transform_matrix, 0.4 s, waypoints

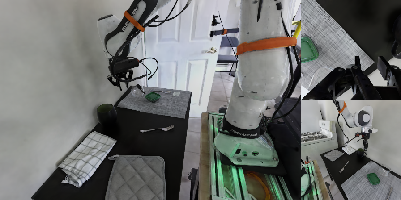R 549 -133 191, -1 -16 -99, 72 68 -12, 31. Camera 176 502 556, 28 -80 -54, -95 -30 -4
matrix: -0.690 0.724 -0.009 0.549 0.716 0.680 -0.159 -0.133 -0.109 -0.116 -0.987 0.191; gripper: 0.031

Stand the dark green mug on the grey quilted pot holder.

matrix: -0.541 0.840 -0.053 0.577 0.826 0.518 -0.222 -0.060 -0.158 -0.164 -0.974 0.180
